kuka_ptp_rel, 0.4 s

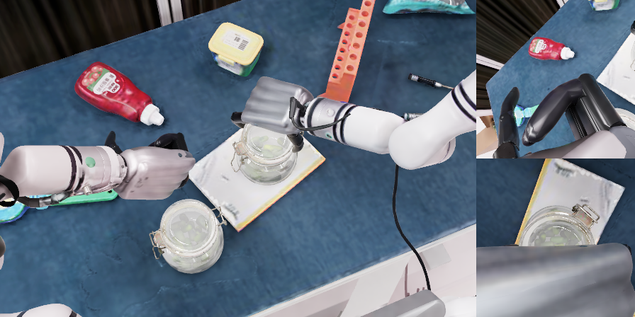R joints 81 -79 6 -105 -13 50 -60, 421 -34 109, -9 11 -99, 75 66 0, 88, tips -18 77 136, -29 150 144, -26 81 86, -41 79 74, -58 83 60. L joints -72 -54 5 -73 153 61 29, 427 167 197, 69 2 -72, -46 -76 -46, 103, tips 6 68 145, 15 157 148, 22 81 90, 34 79 73, 52 87 62. Camera -1 195 1030, 40 -16 -90, -38 -93 0

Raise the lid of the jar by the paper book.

R: PTP_REL {A1 0.47, A2 0.70, A3 0.15, A4 -0.77, A5 0.73, A6 0.21, A7 -0.14}
R: GRIP(77.6)
